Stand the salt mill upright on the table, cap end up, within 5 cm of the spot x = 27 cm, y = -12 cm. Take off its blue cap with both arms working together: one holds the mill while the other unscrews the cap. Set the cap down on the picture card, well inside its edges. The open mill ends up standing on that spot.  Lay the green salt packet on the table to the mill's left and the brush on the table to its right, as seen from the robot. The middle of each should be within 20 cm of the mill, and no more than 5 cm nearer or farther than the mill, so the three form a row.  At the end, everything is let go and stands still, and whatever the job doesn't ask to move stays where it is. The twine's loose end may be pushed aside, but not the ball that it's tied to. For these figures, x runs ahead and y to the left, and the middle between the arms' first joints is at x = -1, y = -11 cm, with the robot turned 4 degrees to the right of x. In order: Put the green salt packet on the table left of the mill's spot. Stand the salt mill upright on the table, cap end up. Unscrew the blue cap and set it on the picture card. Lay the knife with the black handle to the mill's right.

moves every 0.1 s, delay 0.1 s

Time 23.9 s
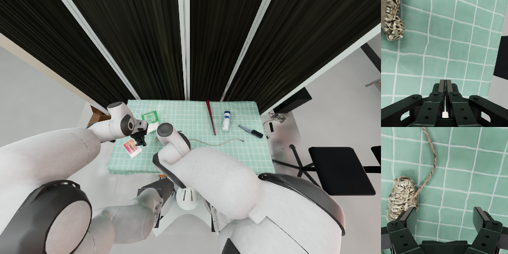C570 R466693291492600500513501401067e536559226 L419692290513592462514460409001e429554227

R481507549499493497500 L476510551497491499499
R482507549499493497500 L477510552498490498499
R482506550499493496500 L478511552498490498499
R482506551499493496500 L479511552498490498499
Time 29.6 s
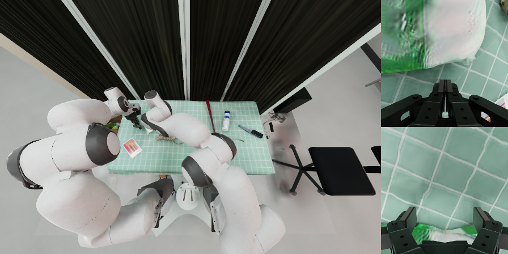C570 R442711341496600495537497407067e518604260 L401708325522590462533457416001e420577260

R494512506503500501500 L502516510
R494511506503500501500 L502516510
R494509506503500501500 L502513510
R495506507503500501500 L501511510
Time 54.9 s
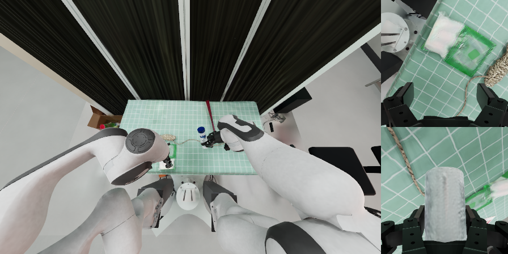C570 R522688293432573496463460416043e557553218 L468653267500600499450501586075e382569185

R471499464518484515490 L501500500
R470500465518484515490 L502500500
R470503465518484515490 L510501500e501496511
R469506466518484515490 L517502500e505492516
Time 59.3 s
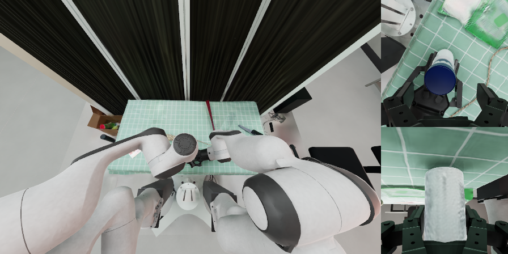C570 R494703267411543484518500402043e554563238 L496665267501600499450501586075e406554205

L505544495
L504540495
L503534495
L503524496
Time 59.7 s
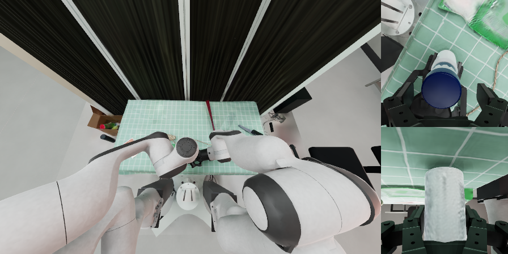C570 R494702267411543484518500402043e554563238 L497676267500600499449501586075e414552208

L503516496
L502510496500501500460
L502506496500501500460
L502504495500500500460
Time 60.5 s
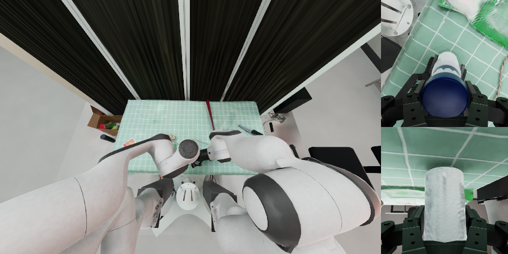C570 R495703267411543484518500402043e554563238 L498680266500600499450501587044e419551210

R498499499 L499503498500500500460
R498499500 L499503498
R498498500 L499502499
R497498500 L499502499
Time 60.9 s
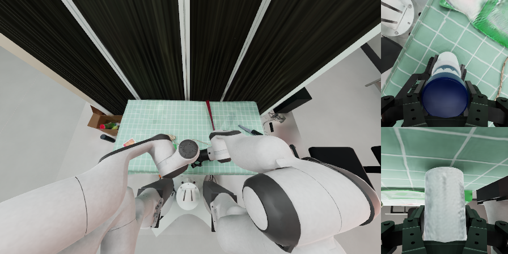C570 R495703266411543484518500402043e554563238 L498680266500600499450501587044e418551210

R497498500 L499502499
R497498500 L499498499
R497498500 L499494499
R497498500 L499494499500486500490
R498498500 L499494499500472500490
R498498501 L499494499500454501490
R498499501 L499495499500441501490
R499499501 L499495499500431501490
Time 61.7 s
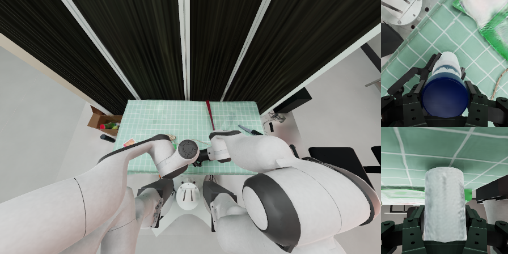C570 R494703266411543483518500402043e554563238 L498680266500600499427501569044e418551209

L500496499500425500490
R500501502 L501497499500422500490
R501502502 L502498499500421500490
R502503503 L503498499500420500490
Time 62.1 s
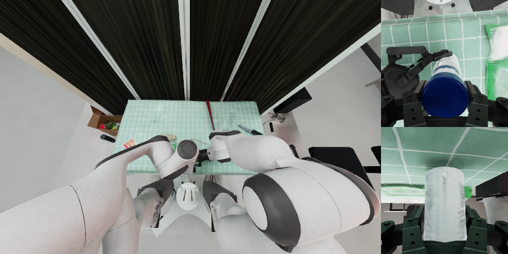C570 R494702266411541483519499402043e554563238 L497679266500600500400500501044e420551206

R502503503 L504498498500420500490
R502502503 L504498498500419499490
R501502502 L505498498500419499490
L504500498500419500490
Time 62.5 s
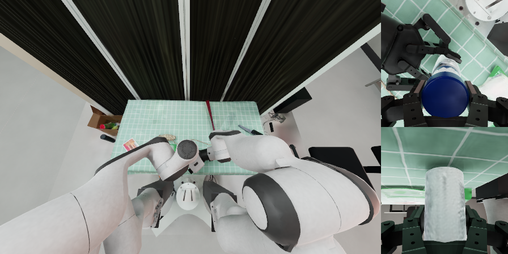C570 R494703266411543483519499402043e554563238 L497679266501600500431501427044e423550202

L503501498500420500490
L503501498500420500490
L503502498499420500490
L503502498499420500490e518499487
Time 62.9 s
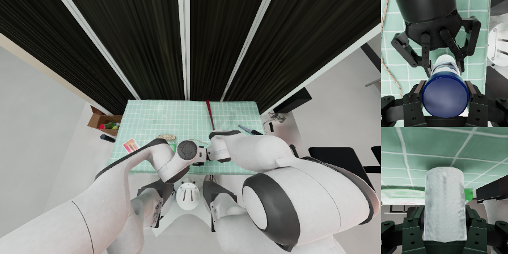C570 R494703267411543483518500402043e554563238 L497678266500600502506502400044e425550199

L502502498499419500490e518499487
L502502498499419500490
L502502497499419500490
L503501498499419499490
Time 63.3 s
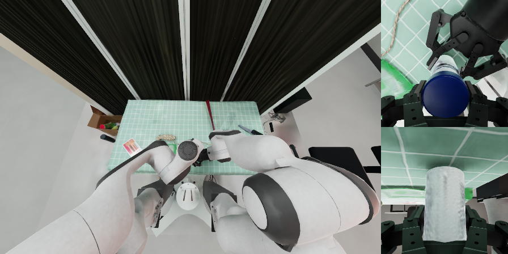C570 R494703266411542483518499402043e554563238 L497679266499600502577502436044e429550196

L504499499499419499490
L504498499499419499490
L503500499499419499490
L503498499499443499490
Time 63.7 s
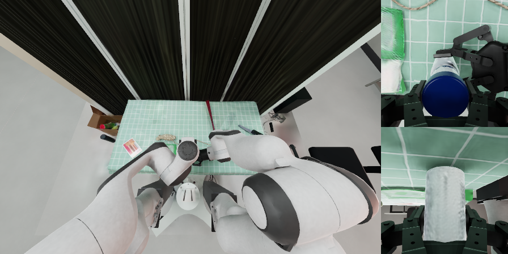C570 R494703267411543483518500402043e554563238 L497679266499600501599501513044e431550193

L503495499499466500490
L503485499498483500490
L503476499498491500490
L504462499499495500490
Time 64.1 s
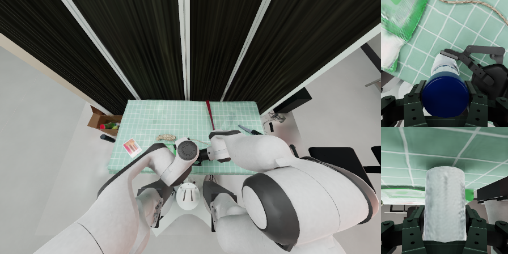C570 R494703267411542484519501402043e554563238 L497678266499600501588500547044e432550191

R502501499 L505450499499497500490e488506465
R503502499 L505446500e487507464
R503502499 L505446500
R503503499 L505457499
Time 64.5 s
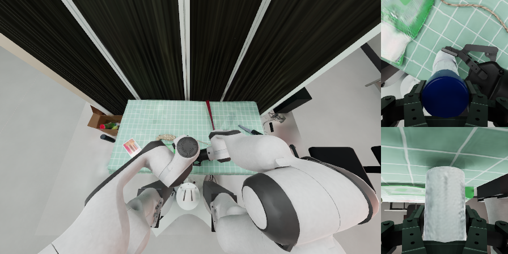C570 R493702267410541483519501402043e554563238 L497669266498600499587502550044e429551186

R503503499 L505467499
R503503499 L505478499
R503503500 L503485497
R503502501 L502489496
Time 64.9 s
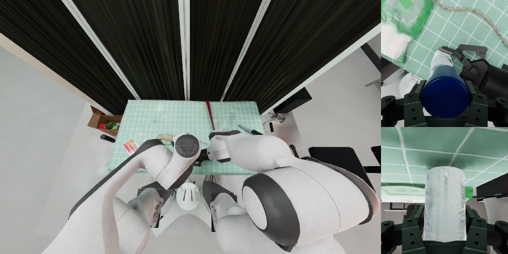C570 R493702266411541483519501402043e554563238 L498661267500600501586500550044e427552181

R503502502 L501490496
R503502502 L501490496
R502501501 L501490496
L501491497
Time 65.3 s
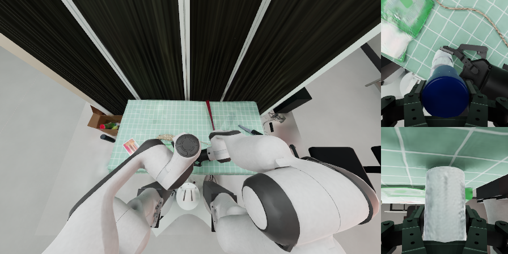C570 R494703266411542483519501402043e554563238 L498661266499600500586500551044e427552181

L501494499
L500497499
hold
hold
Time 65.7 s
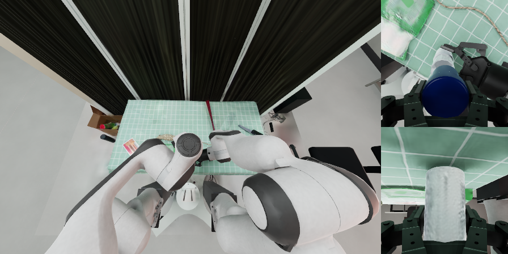C570 R494703266411543484518500402043e554563238 L498659266499600500587501550044e427553180

hold
hold
R500500500500500500532 L496501501
R500500500500500500532 L492501502
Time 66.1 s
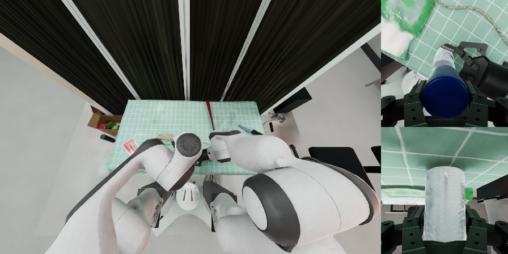C570 R494703267411543484518500402043e554563238 L498659266499600500587501550044e427553179

R500500500500500500532 L482501504
R500500500500500500526 L473501505
R501501499500500500517 L462503507
R501501499499500500509 L454505507
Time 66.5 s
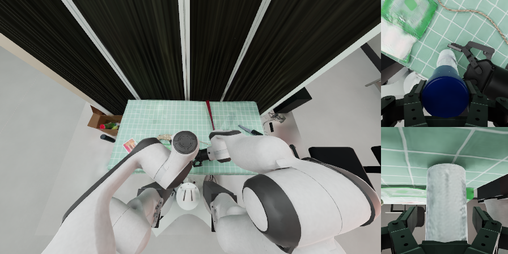C570 R494702267411543484518500402070e554562238 L494659267499600499587502550044e427553179

R506499500 L449509507
R511496501 L447512507
R522491503 L447515507
R529486504 L449517508503501501490
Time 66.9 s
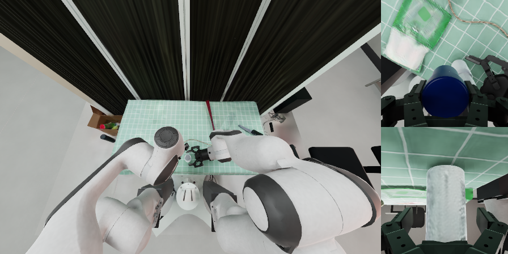C570 R496702267411543484518499402075e555562237 L481661269500600497586501551044e425554175

R536481506 L450519509504501501490
R540479507500501500500 L451520510504501501490
R542480510500502498500 L452521510504501501490
R541483511499503496500 L452521510503501501490e503501495
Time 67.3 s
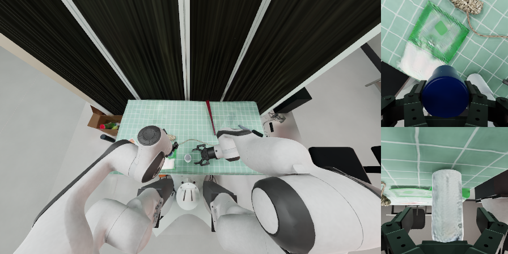C570 R507699270412545484517499402075e558560234 L467665272500600497586502551044e424555172

R540486513498504493500 L452521511503501501490e505500498
R540490514498505491500 L452520511503501501490
R540493516498506489500 L452521511503501501490
R542496519498506488500 L453522511503502501490
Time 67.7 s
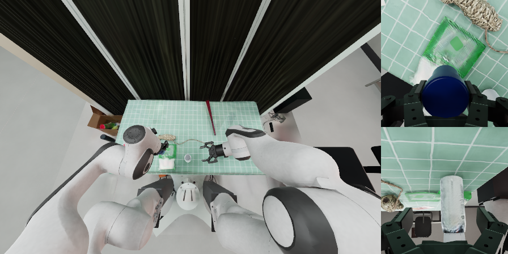C570 R520696274415551488512496401075e561557228 L453670274500600498586501551044e426555172

R543497520498506487500 L454523511502502501490
R544498521498506487500 L454524510
R544498522498506487495 L454525511
R544499522498506487495 L454525511
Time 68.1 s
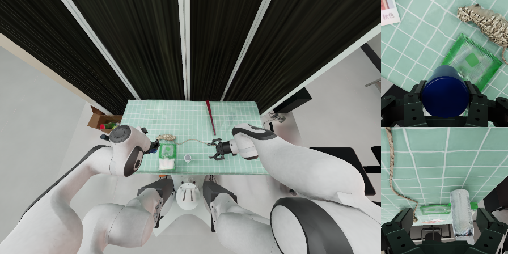C570 R533695280421561492504493400074e563555223 L440674277501600499586500551044e427554174

R544499523498506487500 L454525511
R544499523498506487500 L454525511
R544499523498506487500 L454525511
R544499523498506487500 L453524512
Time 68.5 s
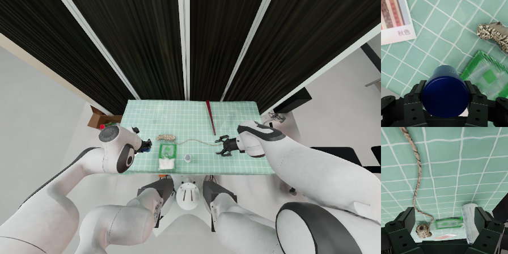C570 R547694286430571496496491400070e564554220 L427680279501600500586499551044e428552181

R544500522498506487500 L452524514500501503490
R544500522498506487500 L451523515500501503490
R544500522497506487500 L451524515500502503490
R544500523497506487500 L451524515500502503490
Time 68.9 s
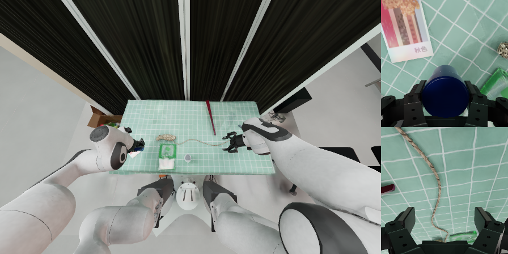C570 R560693292440580500488490401070e565554220 L414685281502600500586498552044e427551190

R545501524497506487500 L450525514500502503490
R545502524498506487500 L450525514499502503490
R545503524497506487495 L452525514499502503490
R545505524497506487495 L454524514499501503490
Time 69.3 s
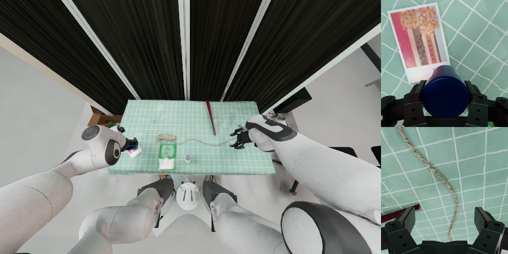C570 R573691298451587502479491403070e566554219 L401690284501600501586499551044e425550201

R546507524496506487500 L461522513
R547509525496505487500 L467519511
R547509525496505487500 L478515509
R547510526496506487500 L486511507
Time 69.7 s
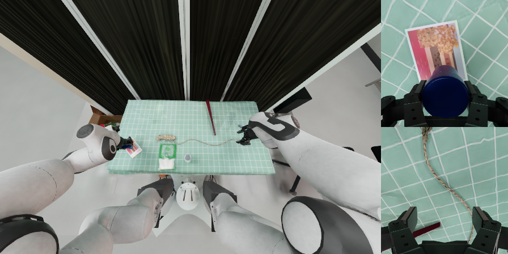C570 R586690304464593504471492404065e567555221 L391694286501600500586500551044e424551210

R547510526496506487500 L492508505
R547510526496506486500 L494506504
R547510527496505486500 L495505504
R547509527496505486500 L496505503
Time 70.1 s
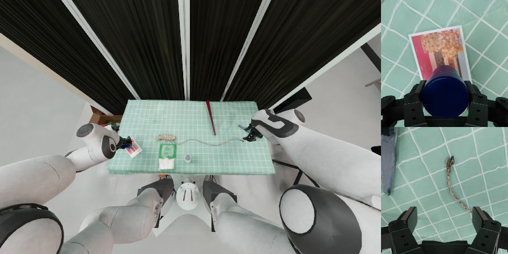C570 R600689309476597503464494407065e568556225 L388695287500600500586500551044e423551214

R544510527496505487500 L498504502
R539510525497505488500 L500502502
R533511523497504490500 L502501502
R521511518497502493500 L502500501
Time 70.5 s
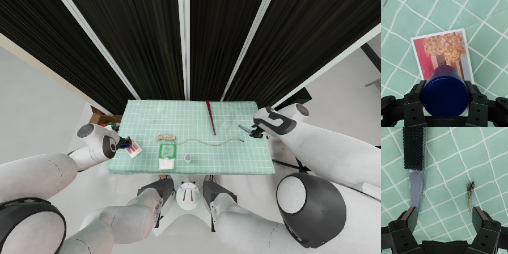C570 R613689315488599503457497410065e570559229 L387697288499600500586501550044e423551215

R518511516497501494500
R516510514498501494500
R516509514498501494500
R514509513498500495500
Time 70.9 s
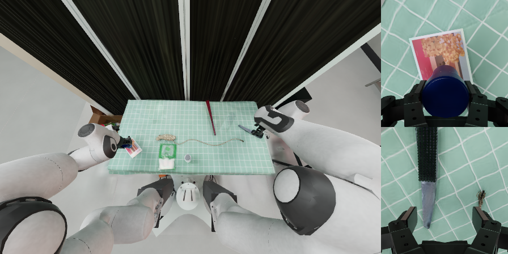C570 R618689317493600502454498411065e570560232 L388697288499600500586501550044e423552216

R513509512498500495500
R510510511498500496500
R510510510498500496500
R510510510498500495500
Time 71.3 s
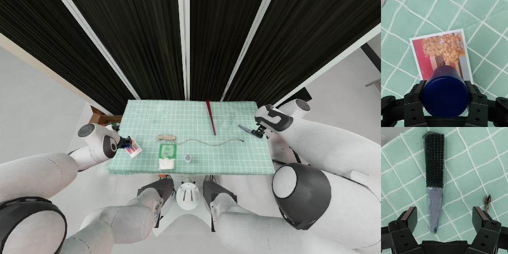C570 R621689319496600502453499412065e571561234 L388697288499600500586501550044e423552216

R511510510498500495500
R508509510498499496500
R506509509498499497500
R504509508498499497500
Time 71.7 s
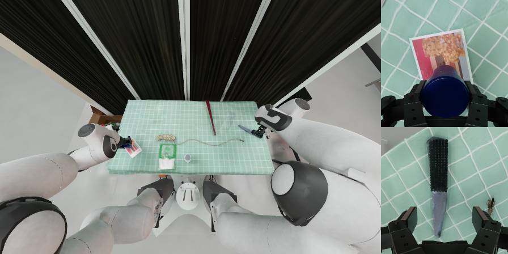C570 R623689320498600501452500412065e571562235 L388697288499600500586501550044e423552216

R503510507498499498500
R503510506498498498500
R503510506498498498500
R502509506
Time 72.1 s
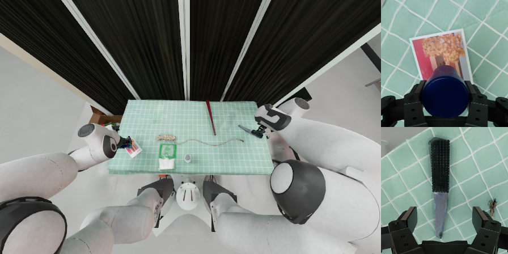C570 R623689320499600501452500412065e571562236 L388697288499600500586501550044e423552216

R502506505
R502503503
hold
R501498499
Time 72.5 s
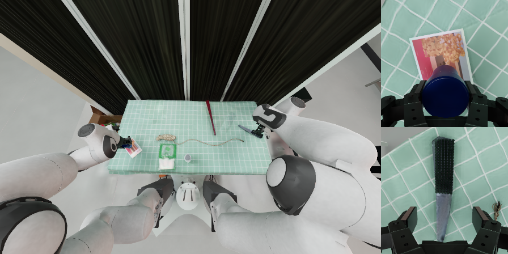C570 R624692322500600499453499412065e570564239 L388697288499600500586501550044e423552216

R500498498
R499498498
R498498498
R498498499
R498498498
R498498498
R498498498
R498498498
R498502498 L500502500
R498507498 L500504500
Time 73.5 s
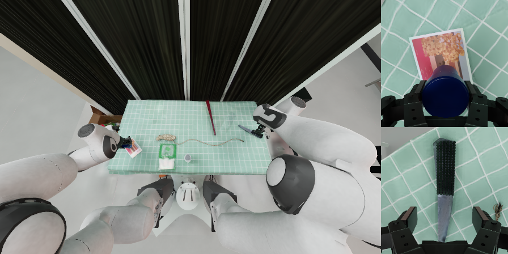C570 R624692322501600499453499412065e570564239 L388697288499600500586501551044e423551216

R499518498501501501500 L501509500
R500527499 L501514500
R500539501 L501519500
R501549503 L501523500
R501551504 L500523501499503500490
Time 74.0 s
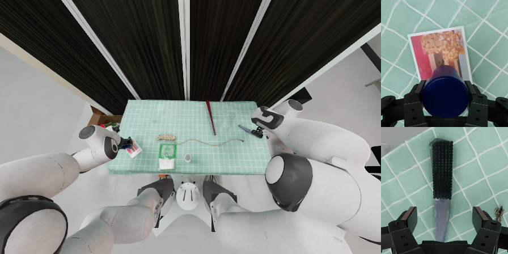C570 R624697321501600499452500412065e571566241 L389699287500600501585500553044e423552217

R502550504 L498522502499504501490
R502541505 L497519503499504501490
R502532506 L497516503499504501490
R502522508 L497512504499504501490
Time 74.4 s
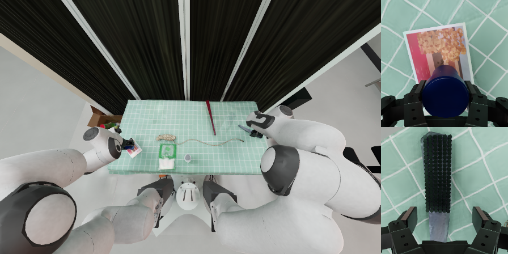C570 R624709320501600499452499412065e572570246 L389703286500600500585500553044e423553222

R502515509 L496509504499504501490
R503510509502500502460 L496507505500504501526
R503508508502500502460 L496506505500504501526
R502508508502500502460 L496506505500503501526
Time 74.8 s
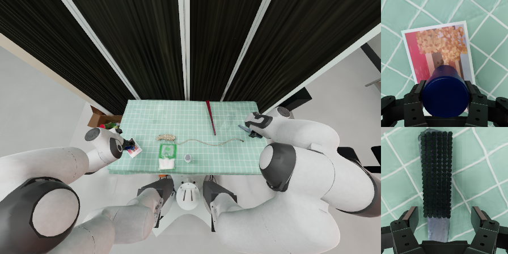C570 R624711320502600499452499412058e573572248 L389705286500600500585500553047e423553224

R502509507501500502460 L496506505499503501519
R502509507501500502460 L497505504499503501510
R502508506501500502464 L497504504
R500510502500500501471 L497502503
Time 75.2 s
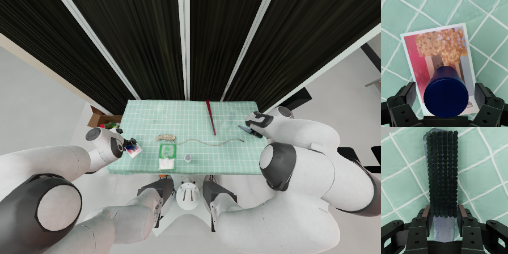C570 R624711321501600500452501413029e573572248 L389706287499600500586500551070e424554225

R500509501499499501471 L498501502
R499509501499499501471
R499509501
R499509501
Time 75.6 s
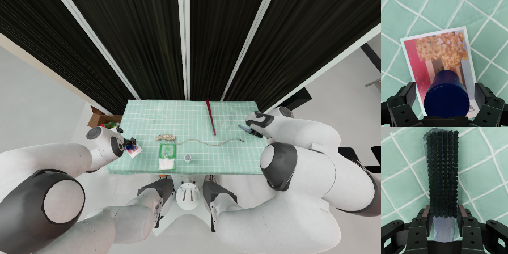C570 R625711322500600501451501413029e574572248 L388706288499600500587501550070e424554227

R499510500 L501498499
R499509500
R499505500 L501492499
R499501500 L501486499
R499490500 L501471499
R499479500 L501456498
R499469500 L501442496
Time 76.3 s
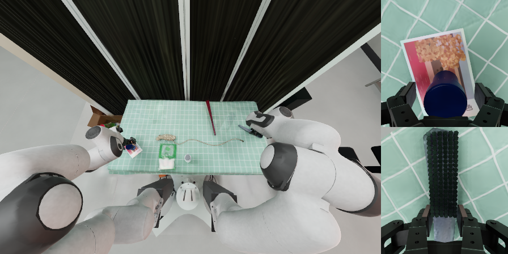C570 R625711322500600501452501413029e574572248 L388704288499600500587501549070e424554224

R499461498 L501433495
R499465495 L500445493
R499472492 L499460491
R498480491 L499475489
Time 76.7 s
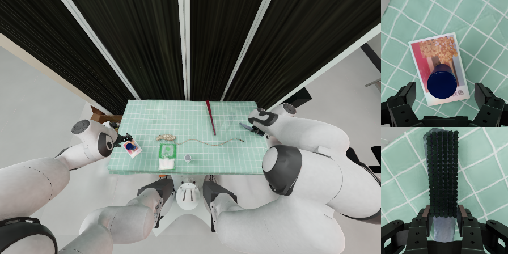C570 R625704324499600502452502412029e573570246 L389688290500600501588499548070e423550208

R497486490497500499490 L499485489498497501500
R497488489497500499490 L499489489498498501500
R497488489497500499490 L498489490498498502500
R497488489497500499490 L498491490498498502500
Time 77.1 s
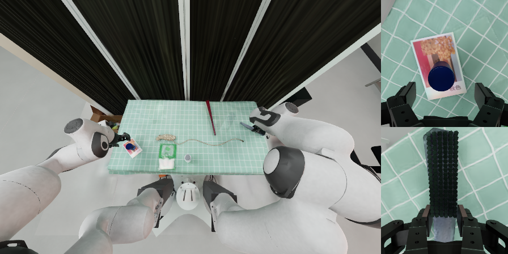C570 R625703324499600502452502412029e573569245 L389683290501600502587498548070e424550202

R497488489497500499490 L498492491498498502500
R497488489497500499490 L498494491498498502500
R497488489497501499490 L498496491497498502500
R497488489497501499490 L498496491497498502500
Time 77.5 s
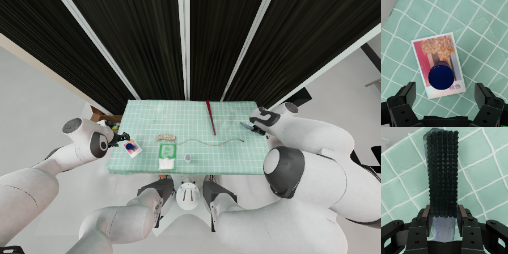C570 R625703324499600502453501412029e573569245 L389682290501600502588498548070e424550200

R497489491 L497497491497498502500
R496492493 L498496493498498501500
R497496496 L498497495
R498500498 L500498497
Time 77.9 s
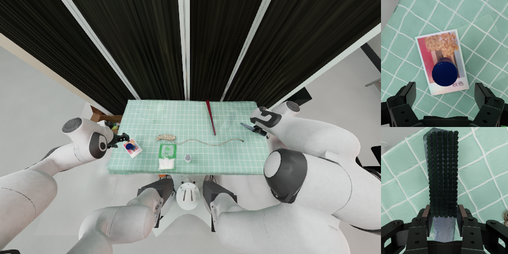C570 R625699322500600500452500412029e572567243 L388681288500600500587500550070e424550199

R500502499
R501503501
R502502502 L501502500
R502502502 L501502500
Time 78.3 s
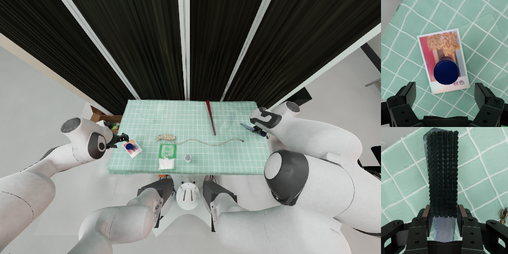C570 R624699321500600500452500412029e572567242 L388681287500600500586501550070e424550198

R502501503 L501502500
R502501503 L501502500
R502502503 L501502500
R502501503
R502501503
R502501503
R502502502
R502502502
R502502501
R498502499
R494502497
R485501492
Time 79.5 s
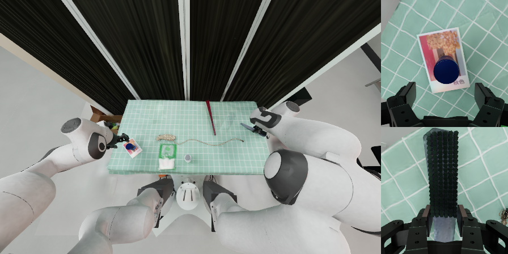C570 R624700321500600500452500412029e572567242 L388681287500600499586501550070e424550198

R476501487
R464500480
R456497475
R451494470
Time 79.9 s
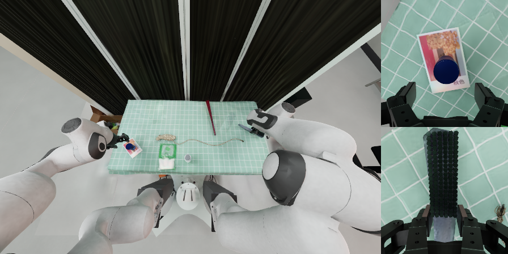C570 R619702320500600498452499412029e570566242 L388681287500600499586501550070e424550198

R450491468
R450490466
R451490466
R451491466
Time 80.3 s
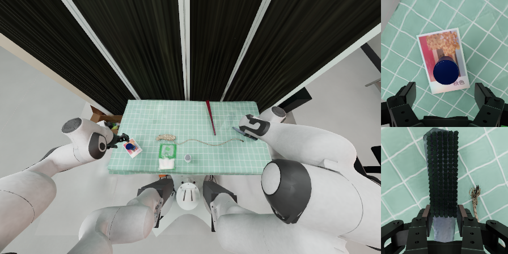C570 R606702313501600498452498412029e566562237 L388681287499600500587501550070e424550199

R451491466
R450492466
R450492466
R450492466
